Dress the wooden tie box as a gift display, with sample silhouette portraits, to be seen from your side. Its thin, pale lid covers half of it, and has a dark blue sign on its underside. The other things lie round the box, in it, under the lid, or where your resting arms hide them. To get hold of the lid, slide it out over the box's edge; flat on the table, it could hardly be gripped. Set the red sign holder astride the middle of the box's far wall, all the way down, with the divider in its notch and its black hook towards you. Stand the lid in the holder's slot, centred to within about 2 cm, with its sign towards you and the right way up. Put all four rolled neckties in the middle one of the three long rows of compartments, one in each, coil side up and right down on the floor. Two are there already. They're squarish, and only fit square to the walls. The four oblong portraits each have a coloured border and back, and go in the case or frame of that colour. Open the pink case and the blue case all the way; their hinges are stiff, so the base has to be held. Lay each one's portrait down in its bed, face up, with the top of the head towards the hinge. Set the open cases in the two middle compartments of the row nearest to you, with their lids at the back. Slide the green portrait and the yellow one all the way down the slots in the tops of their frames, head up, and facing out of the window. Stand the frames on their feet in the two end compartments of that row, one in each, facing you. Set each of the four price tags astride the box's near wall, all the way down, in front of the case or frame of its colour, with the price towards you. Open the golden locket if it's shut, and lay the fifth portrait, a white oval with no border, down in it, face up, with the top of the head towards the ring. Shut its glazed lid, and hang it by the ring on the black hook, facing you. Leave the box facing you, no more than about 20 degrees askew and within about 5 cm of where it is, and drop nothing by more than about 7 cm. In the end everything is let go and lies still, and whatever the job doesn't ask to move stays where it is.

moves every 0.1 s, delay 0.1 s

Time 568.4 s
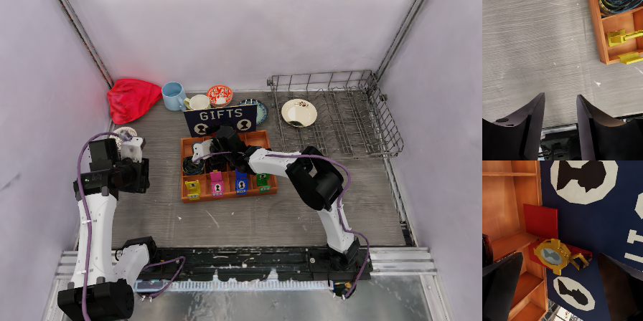C560 R477718405452548573494414551084 L419699345509582557599500484033

hold
hold
hold
hold
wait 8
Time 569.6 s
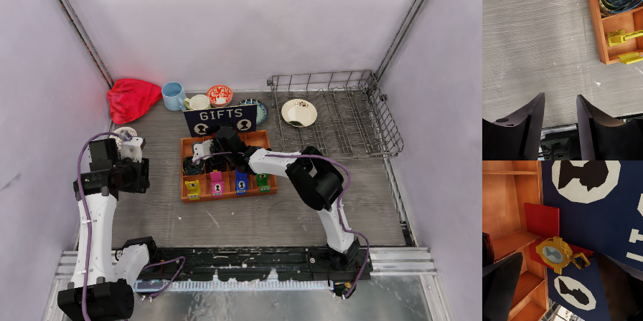C560 R478718404452548573493415552084 L419699345509582557599500484033

hold
R504494492
R508488485
R512479478
R514466475
R519453471499501504500
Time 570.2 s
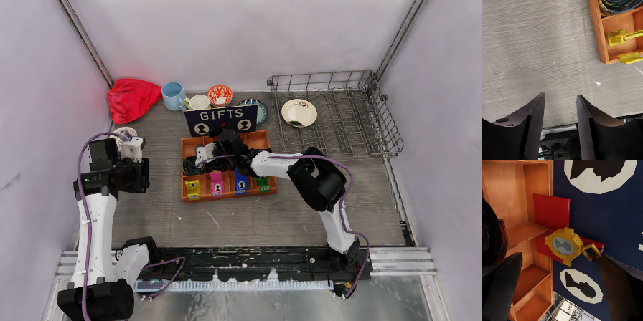C560 R481720402454550573492415552084 L419699345509582557599500484033

R523443469498503506500
R533451472494508509500
R540464477491512510500
R537482482489513509500
